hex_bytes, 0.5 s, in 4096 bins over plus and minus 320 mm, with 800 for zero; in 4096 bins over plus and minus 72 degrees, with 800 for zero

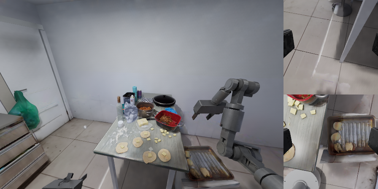R 421 416 569, 0 91 42, 100 0 0, 94. L -432 770 390, 0 65 76, 100 0 0, 94. Base. Head 0 23. Camera 746, 0 39 92, 100 0 0

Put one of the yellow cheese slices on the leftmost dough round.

80080080080080080000580080080080080080000E8897AC84A800800
